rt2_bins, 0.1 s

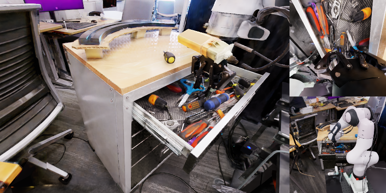R 450 182 -39, 0 0 -100, 94 -34 1, 42. Camera 341 602 201, 52 -62 -59, -74 -67 6

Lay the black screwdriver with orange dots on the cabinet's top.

0 130 129 122 128 128 128 126
